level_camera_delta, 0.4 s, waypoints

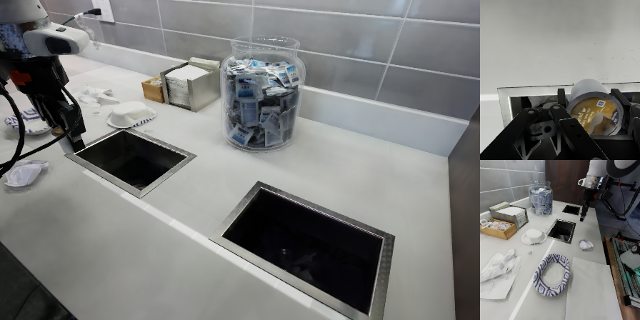R -331 277 423, -1 100 2, -83 -2 56, 49. Camera 389, 1 60 80, 100 -1 0

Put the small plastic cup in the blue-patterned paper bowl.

R362499594498503498499
